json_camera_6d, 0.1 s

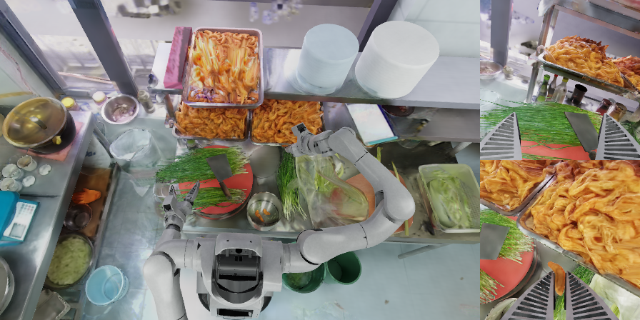R 230 -58 1357, -24 1 97, 88 -41 23, 15. L -252 117 1322, 5 -64 76, 96 -18 -22, 119. Camera 1602, 2 -46 -89
{"right": {"position": [0.230, -0.058, 1.357], "rotation": [-0.402, -0.911, -0.091, 0.882, -0.412, 0.227], "gripper": 0.015}, "left": {"position": [-0.252, 0.117, 1.322], "rotation": [-0.278, -0.743, -0.609, 0.959, -0.180, -0.218], "gripper": 0.119}}

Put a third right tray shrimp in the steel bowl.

{"right": {"position": [0.219, -0.030, 1.363], "rotation": [-0.406, -0.911, -0.071, 0.882, -0.411, 0.229], "gripper": 0.013}, "left": {"position": [-0.252, 0.117, 1.322], "rotation": [-0.278, -0.743, -0.609, 0.959, -0.180, -0.218], "gripper": 0.119}}
